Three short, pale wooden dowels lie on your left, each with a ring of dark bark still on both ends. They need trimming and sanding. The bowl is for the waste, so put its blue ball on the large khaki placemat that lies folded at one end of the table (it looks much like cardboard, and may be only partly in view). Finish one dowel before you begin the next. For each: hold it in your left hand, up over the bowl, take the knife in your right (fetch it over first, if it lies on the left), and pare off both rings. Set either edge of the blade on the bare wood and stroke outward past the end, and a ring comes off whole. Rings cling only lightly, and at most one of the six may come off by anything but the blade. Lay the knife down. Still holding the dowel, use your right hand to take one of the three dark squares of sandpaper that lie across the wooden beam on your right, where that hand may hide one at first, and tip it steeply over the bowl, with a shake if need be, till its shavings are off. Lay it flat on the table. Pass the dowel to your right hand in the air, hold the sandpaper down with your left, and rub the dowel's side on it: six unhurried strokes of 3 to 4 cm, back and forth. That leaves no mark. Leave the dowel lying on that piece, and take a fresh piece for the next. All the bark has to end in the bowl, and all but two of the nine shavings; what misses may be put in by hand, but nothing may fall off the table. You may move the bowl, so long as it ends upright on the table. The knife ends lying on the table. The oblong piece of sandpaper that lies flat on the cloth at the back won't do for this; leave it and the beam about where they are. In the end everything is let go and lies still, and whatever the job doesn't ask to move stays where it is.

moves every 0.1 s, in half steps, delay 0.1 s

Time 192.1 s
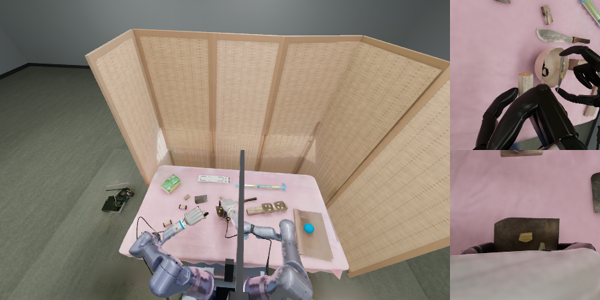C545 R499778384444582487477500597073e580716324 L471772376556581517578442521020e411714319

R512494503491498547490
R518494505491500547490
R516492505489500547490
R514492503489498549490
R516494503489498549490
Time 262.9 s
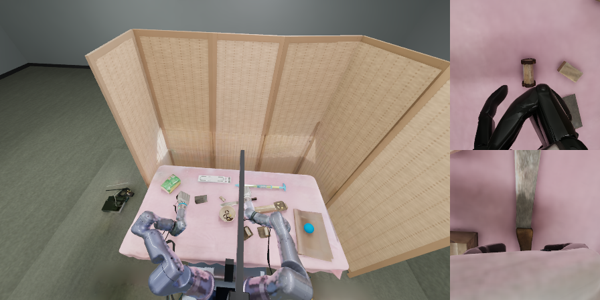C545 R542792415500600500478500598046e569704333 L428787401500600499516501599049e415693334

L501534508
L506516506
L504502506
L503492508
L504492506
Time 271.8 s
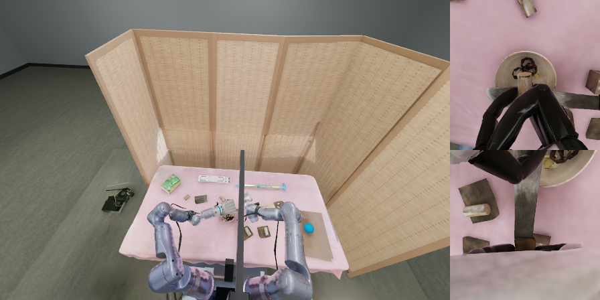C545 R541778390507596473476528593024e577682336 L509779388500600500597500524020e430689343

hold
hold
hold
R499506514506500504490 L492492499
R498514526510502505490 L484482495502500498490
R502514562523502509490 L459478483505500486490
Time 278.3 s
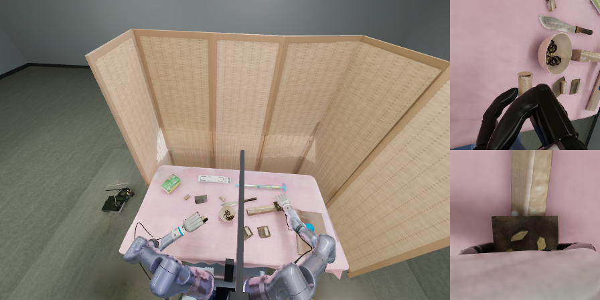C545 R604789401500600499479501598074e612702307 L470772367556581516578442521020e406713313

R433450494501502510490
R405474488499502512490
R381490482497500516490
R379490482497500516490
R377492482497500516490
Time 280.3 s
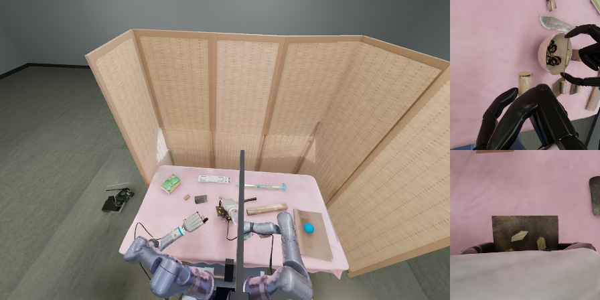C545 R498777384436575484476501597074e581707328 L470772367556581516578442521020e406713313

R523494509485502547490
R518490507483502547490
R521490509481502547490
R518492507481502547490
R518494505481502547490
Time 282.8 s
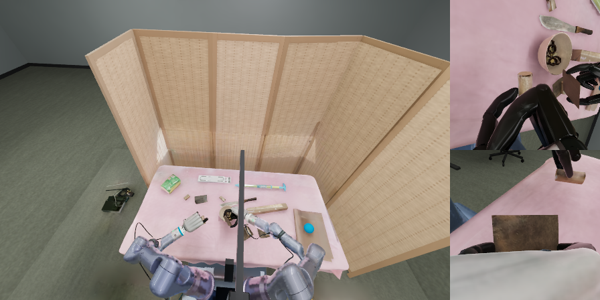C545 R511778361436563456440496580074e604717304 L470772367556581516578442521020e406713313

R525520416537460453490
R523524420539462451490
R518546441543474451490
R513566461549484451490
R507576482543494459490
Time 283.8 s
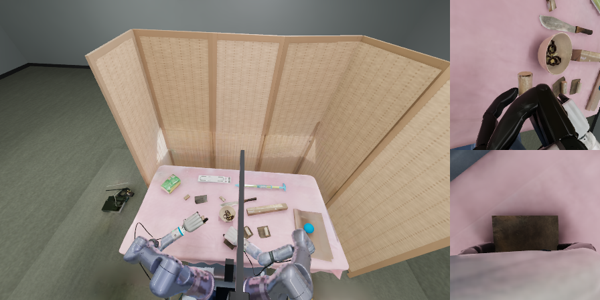C545 R515801345492599490422500562074e595716316 L470772367556581516578442521020e406713313

R500500500500498500512
R500498500500500500511
R502500502502500500507
hold
hold
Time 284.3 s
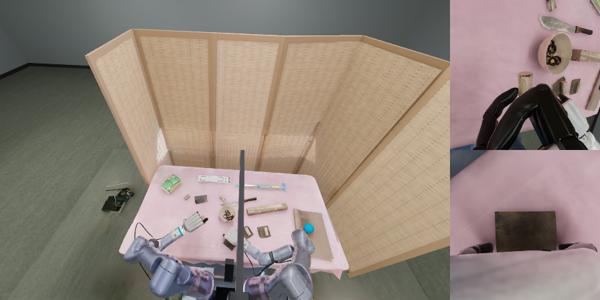C545 R515800345492599491422500562079e595715316 L470772367556581516578442521020e406713313

hold
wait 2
R500484502
R500468502498500500500
R499446522481510511500
R500434538465518520500
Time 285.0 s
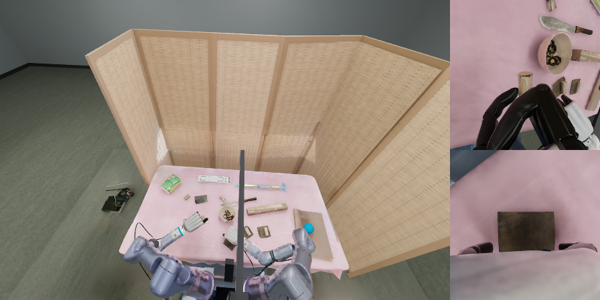C545 R515795345488598483423501564079e598711317 L470772367556581516578442521020e406713314

R502432554460522529496
R501438552458522535500
R506440556462522539500 L516500499
R504440554465524544500 L532500496
R503442550469530548500 L574498493
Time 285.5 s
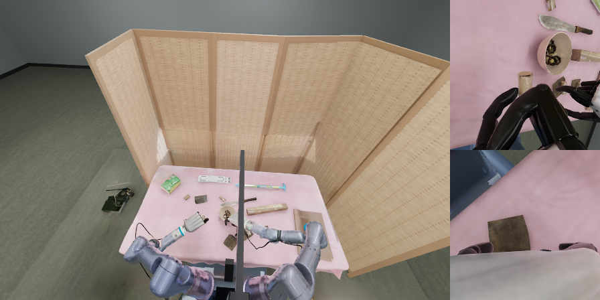C545 R515777360446572456440503580079e606704312 L475772367555581517579442521020e408714315

R501442548473536552500 L604498493
R482454537475540552500 L621498488
R470466528477544552500 L620500490
R465488510486536537500 L588500490
R468502500493530522500 L558500494
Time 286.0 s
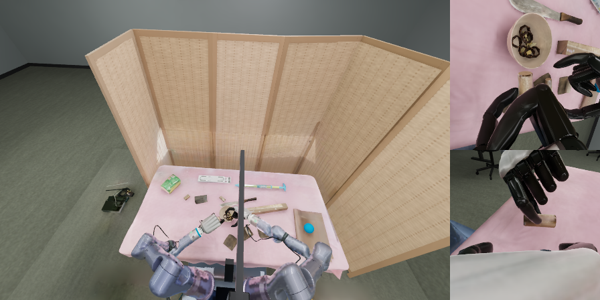C545 R509770367412537471469500595079e607719298 L500772365556581517579442521020e413717318

R478502495499514510500 L526500498
R492500499 L512498497
L502500500
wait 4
R492502499500500500492
R484506495500500500492
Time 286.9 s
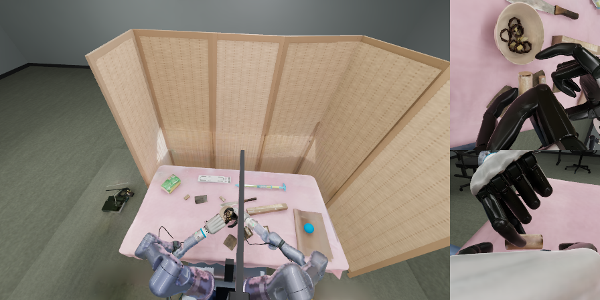C545 R507770367410534475473500596077e603725294 L503772364556581516578442521020e414718319

R477508491500500500492
R477508491
R486504495500500500486
R496502498500500500488
R500502500500500500489
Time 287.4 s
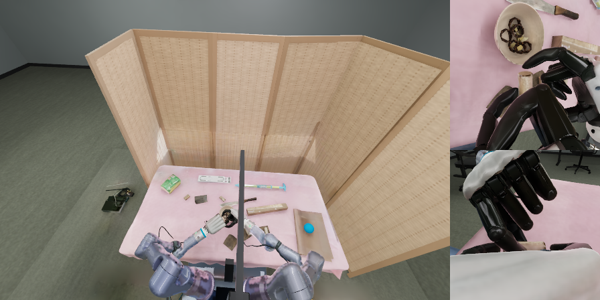C545 R503771365410534475473500596053e601727294 L503772364556581516578442521020e414718319

R500502500500500500492
R500500500500500500482
R500500500500500500485
R500500500500500500486
R500500500500500500486
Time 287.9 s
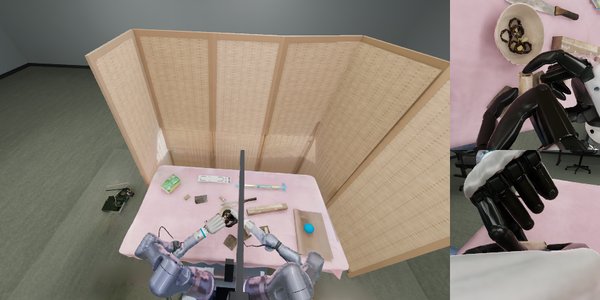C545 R503771365410534475473500596048e601727294 L503772364556581516578442521020e415718319

R500500500500500500486
hold
L500500500500502498518
L500500500500502498518
L500500500500500500533
L498500500500500500524
R506510502504496494490 L490488497500500500523
R514520505507490490490 L480476495500500502515
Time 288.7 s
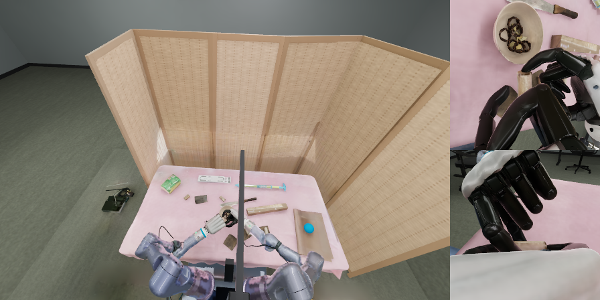C545 R503772365410536474472499596048e602727294 L502771364557581516578441520052e413716319

R530542492516478475490 L476496475497502516517
R541560477522468463490 L477522455494504530513
R545568451523462456490 L477550427487508547519
R544568433527460452490 L476564411484510559515
R532570440525460454490 L475574399480512565521
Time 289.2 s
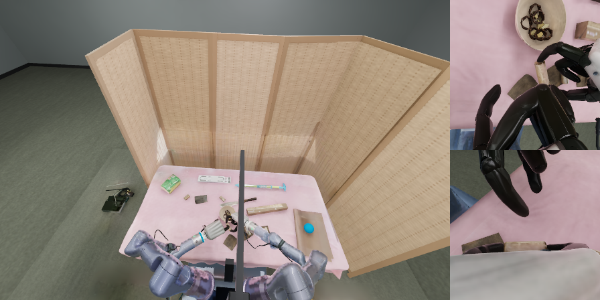C545 R513787357437568463445495583048e604724295 L497777351528596511594471518078e407709319

R523570456521464459490 L475576395478510566517
R513554479516474471490 L489576427481506547514
R505540492511484481490 L503580448480502529508
R500520498503492492490 L511562479489500513505
R496506498 L508544503
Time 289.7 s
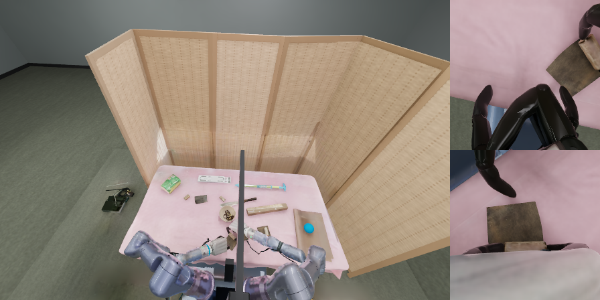C545 R516799351463585462429500570048e605721298 L495797335490600498599510513097e408710318

L505522510
L502506504
hold
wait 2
R500502498 L500504502
R500504498 L500508502
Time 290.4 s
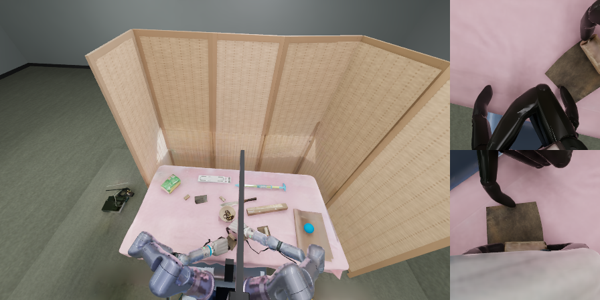C545 R516799351463585462428500570048e604722299 L495799336490600499599510513097e410713318

R502506498 L500510502
R502506500 L502510502
R502504500 L500506502
R502504500
R502504500
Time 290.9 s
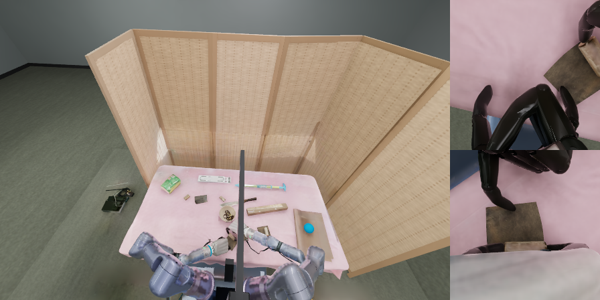C545 R516799351463584462428500570048e604722298 L496800336491600499599509513097e410714318

R502504500
R502504500
R502504500
R502504500
R502504500
R502504500
R502504500
R502504500
R502504500
R502504500
R502500500 L498504500
R502496500 L498504500
R497498492 L498504500
R493500484 L498504500
R489502479 L498504500
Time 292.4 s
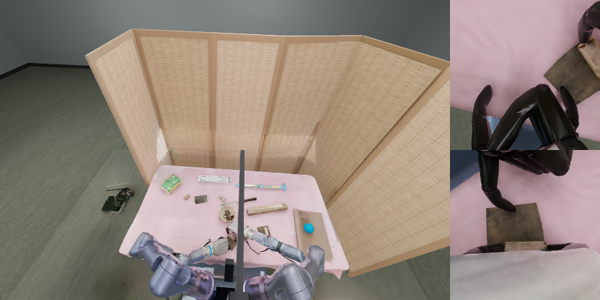C545 R515799349463585462429500570048e604722299 L496800337491600499599509513097e410714318

R489500481 L498502500
R489500481 L498502500
R489500481 L498504500
R491500481 L498504500
R491500481 L498502500
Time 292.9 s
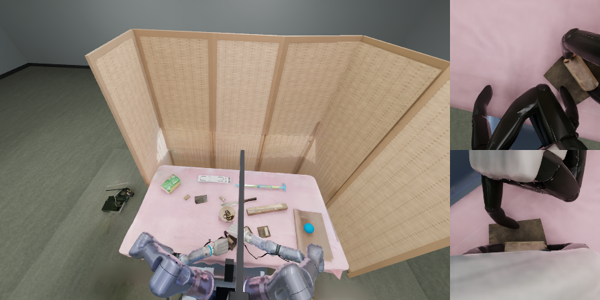C545 R512799345463585462429500570048e604721300 L496800337491600499599509513097e410714318

R500502496 L498502500
R511500511 L498504500
R515500521 L498504500
R517500519 L498502500
R517500519 L498502500
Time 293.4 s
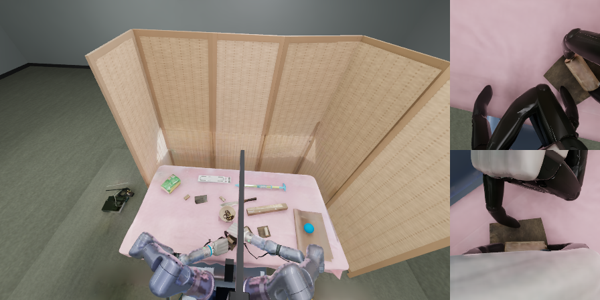C545 R514799347463585462428500570048e604721299 L496800337491600499599509513097e410714318

R517502519 L498504500
R517500521 L498504500
R515500517 L496502500
R504500502 L496502500
R491502487 L496504500
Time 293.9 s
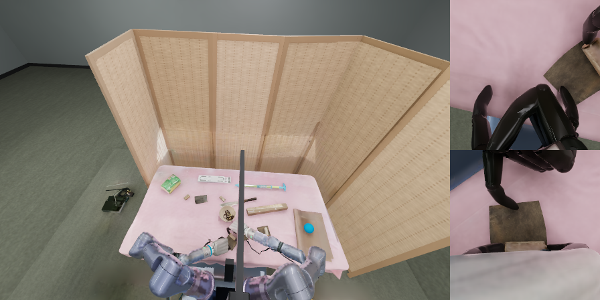C545 R517799351463585462429500570048e605722298 L496800337491600499599509513097e410714318

R485502479 L496504500
R487502479 L496502500
R486500477 L496502500
R487500479 L496502500
R487500479 L496502500
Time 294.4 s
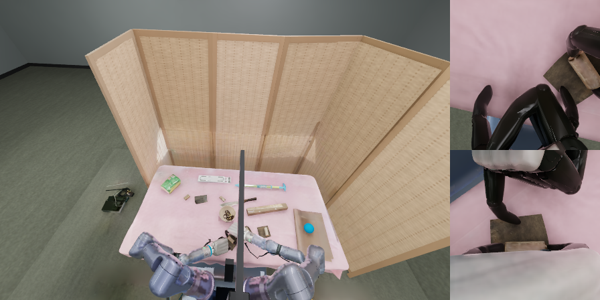C545 R513799346463585462428500570048e605721299 L496800337491600499599509513097e410714318

R489500481 L498502500
R500500496 L498502500
R511500511 L496502500
R517500521 L496502500
R517502519 L496502500
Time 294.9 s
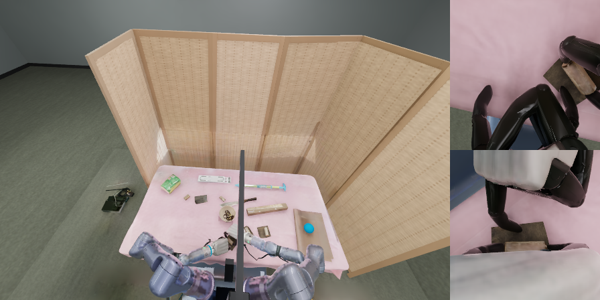C545 R513799346463585462428500570048e605721299 L496800337491600499599509513097e410714318

R517502519 L496502500
R515500519 L496502500
R517500521 L496502500
R515500519 L496502500
R504500502 L496502500
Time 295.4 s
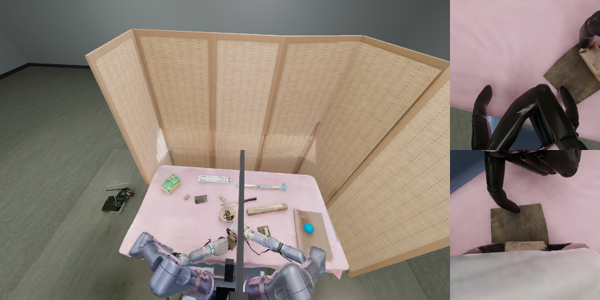C545 R517799351463585462429500570048e605722297 L496800337491600499599509513097e410714318

R493502486 L496502500
R486502477 L496502500
R484502477 L496502500
R484502477 L498502500
R486500477
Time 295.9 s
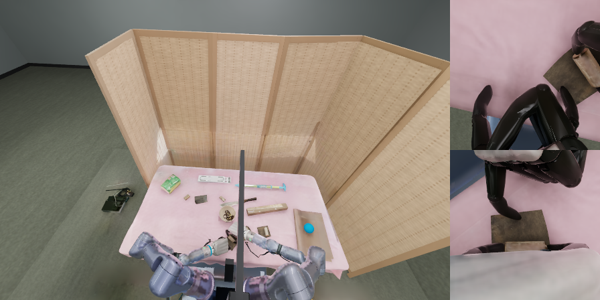C545 R515799347463585462429500570048e605722298 L496800337491600499599509513097e410714318

R486500477 L498502500
R487502479 L498502500
R500500496 L498502500
R509500509 L498502500
R515500519 L498502500
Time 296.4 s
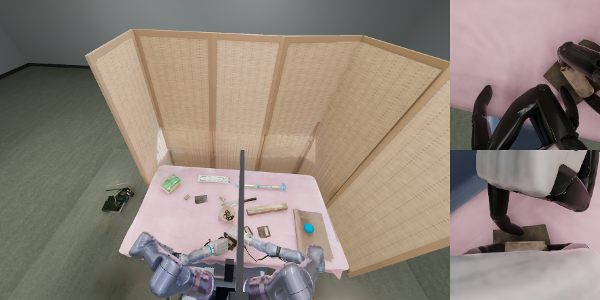C545 R513799344463585461428500570048e605721298 L496800337491600499599509513097e410714318

R519502521
R517502519
R515500519
R517500521 L498502500
R517500521 L498502498
